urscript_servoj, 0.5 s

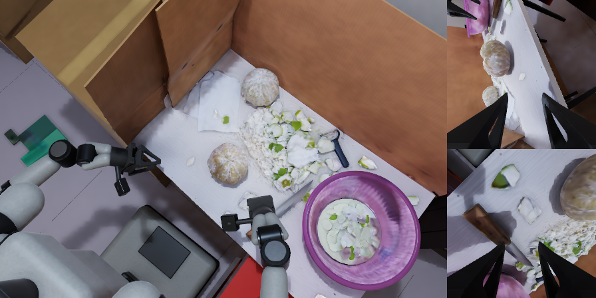R joints -21 81 -36 -125 -35 -14 -51, 401 -233 90, 23 19 -96, 64 71 29, 49. L joints 42 45 17 -141 -46 -39 -37, 322 102 68, 48 -70 -53, -44 33 -83, 49. Camera 249 -225 1122, 22 17 -96, 61 -79 0
servoj([-0.3603, 1.4116, -0.6214, -2.1731, -0.6037, -0.2519, -0.8840]) # right
rq_move(115) # right
servoj([0.7403, 0.7940, 0.3051, -2.4636, -0.8057, -0.6832, -0.6488]) # left
rq_move(115) # left

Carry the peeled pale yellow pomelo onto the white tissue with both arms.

servoj([-0.3468, 1.3234, -0.6068, -2.1053, -0.2836, -0.0429, -0.8226]) # right
rq_move(125) # right
servoj([0.7210, 0.4532, -0.0328, -2.4612, -1.2415, -0.3667, -0.5771]) # left
rq_move(141) # left
